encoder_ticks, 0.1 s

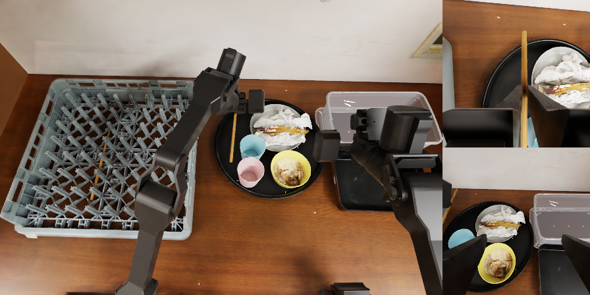R joints 0 69 74 -45 0 0, 350 -239 277, 76 1 -65, 0 -100 -1, 86. L joints -24 136 131 -56 4 -20, 520 2 140, 41 -25 -88, -13 -97 22, 4. Camera 56 40 805, 44 0 -90, 0 -100 -1
2053,2839,2888,1539,2043,2053,86,1776,3595,3538,1406,2089,1824,4

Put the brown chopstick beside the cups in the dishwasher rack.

2053,2839,2888,1539,2043,2053,86,1778,3580,3540,1402,2087,1827,0
